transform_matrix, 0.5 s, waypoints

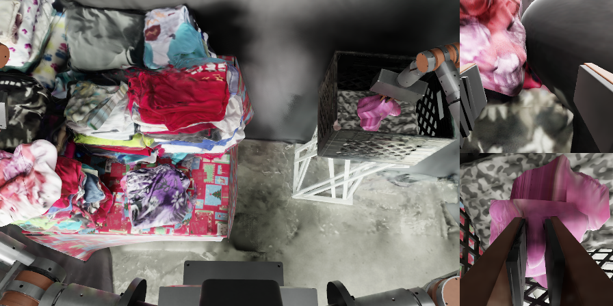R 660 -520 254, 20 -8 -98, -36 -93 1, 10. L 384 672 488, -45 36 -82, -13 88 46, 56. Camera 54 13 1268, 36 1 -93, 1 -100 0
right matrix: 0.910 -0.364 0.199 0.660 -0.354 -0.931 -0.083 -0.520 0.216 0.005 -0.976 0.254; gripper: 0.010
left matrix: -0.884 -0.133 -0.449 0.384 -0.315 0.878 0.359 0.672 0.346 0.459 -0.818 0.488; gripper: 0.056

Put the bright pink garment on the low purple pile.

right matrix: 0.960 -0.169 0.224 0.633 -0.171 -0.985 -0.010 -0.497 0.222 -0.028 -0.975 0.397; gripper: 0.000
left matrix: -0.861 -0.400 -0.316 0.430 -0.427 0.904 0.021 0.575 0.277 0.153 -0.949 0.537; gripper: 0.072
